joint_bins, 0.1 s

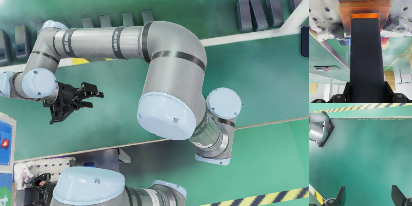R joints 103 -65 87 -72 -103 -120, 423 -86 152, -56 -36 -74, 47 60 -64, 71. L joints -76 -113 -154 58 105 171, 463 313 139, 75 46 -47, -52 85 0, 50. Camera 107 63 1045, 12 -25 -96, -90 -44 0

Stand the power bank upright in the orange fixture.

128 128 128 128 128 128 204 129 125 128 131 127 128 30
